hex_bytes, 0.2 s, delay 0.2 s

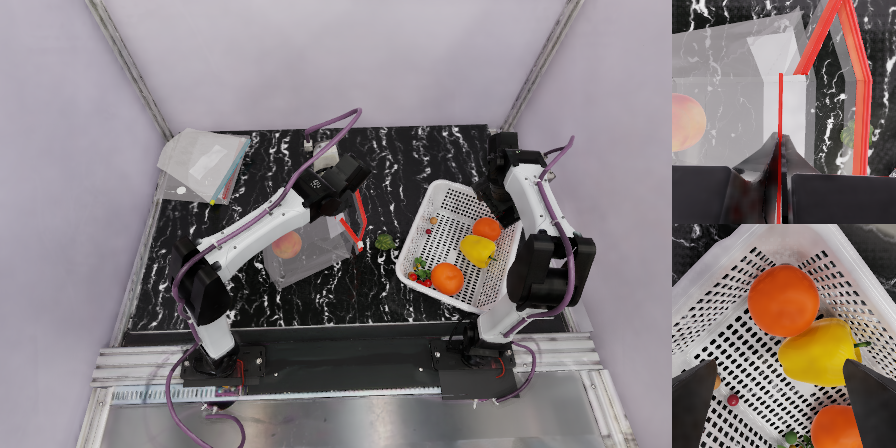R 411 802 516, 45 87 20, 41 0 -91, 88. L -11 738 503, -5 71 71, 97 -12 19, 1. Camera 954, 0 86 51, 100 0 0

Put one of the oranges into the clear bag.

80980380480080A8020157F88038027F77FB7F3FFF
